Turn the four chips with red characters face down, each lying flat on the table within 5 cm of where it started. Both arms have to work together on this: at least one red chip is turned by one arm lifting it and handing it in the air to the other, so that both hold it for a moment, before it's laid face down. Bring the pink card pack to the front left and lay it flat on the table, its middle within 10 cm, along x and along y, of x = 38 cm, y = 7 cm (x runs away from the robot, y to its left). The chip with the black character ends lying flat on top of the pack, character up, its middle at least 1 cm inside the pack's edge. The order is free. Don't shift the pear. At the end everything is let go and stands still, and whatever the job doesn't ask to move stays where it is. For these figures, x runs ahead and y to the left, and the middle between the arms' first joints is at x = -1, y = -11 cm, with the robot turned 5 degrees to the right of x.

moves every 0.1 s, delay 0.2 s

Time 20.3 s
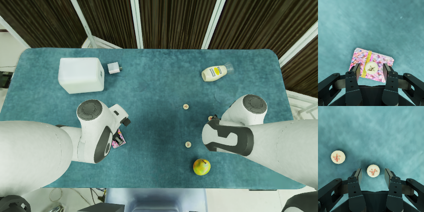C568 R569710302500600499571499429044e561557233 L452707296501600500571500429044e441552231

R500503501500500500460 L501486498499500491500
R500500501501500500460 L506480499500500488500
R500500500501500500470 L511473499500500488500
R500498499500500500476 L519469500500501488500
R500496499500501500476 L523471501500501488500
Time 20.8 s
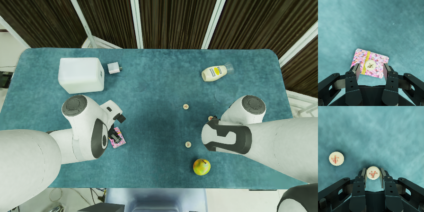C568 R570712302500600500571500429024e562558235 L454697297515599500570490430045e438549223

R499490500500501508476 L526476502500500489500
R498485500500500515490 L529477502499500489500
R499473500500499519490 L530479502500500489500
R496465501500500518490 L530481503500500488500
R489461501501500518490 L531483502500500488500
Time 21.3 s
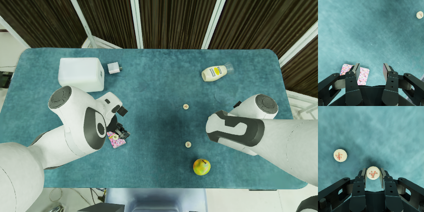C568 R569707302487599499570509429024e564557231 L467685298533594500567477429045e435547213

R490463500501500518490 L532484503500500489500
R496481499500500511490 L519490502500500494500
R494481500500500511490 L520491501500500493500
R487475500500500514490 L526489501499500490500
R492476501500500511490 L522491502500500492500
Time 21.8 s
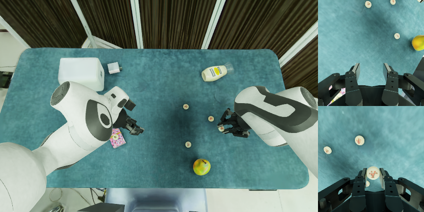C568 R566691302460591500564528429024e566552221 L481677299548588500562466429045e435547211

R496478501500500510490 L521493502500500494500
R488481499500499514490 L526492502500500491500
R485475501501500518490 L537488503500501488500
R491475502500501518490 L535490504500500489500
R489481500500500517490 L534491504500500489500
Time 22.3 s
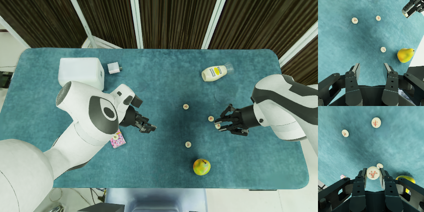C568 R559679302438579500555543429024e567551218 L494672300562578500555456429045e436548213

R489484501500499517490 L535490503500500489500
R491487501500500517490 L535492503500500489500
R492488501500500518490 L535493503500500489500
R493490501500500518490 L533493503500500488500
R493491501500500517490 L531494503500500489500
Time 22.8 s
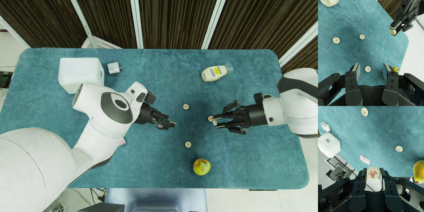C568 R554669303416555500538559429024e572553222 L512667302577564500545446429045e440548218

R494492501500500517490 L527495502500500489500
R494492501500500517490 L525496501500500489500
R495494501500500517490 L522497501500500488500
R497495501500500517490 L520498502500500489500
R496494500500500517490 L517498502500500489500
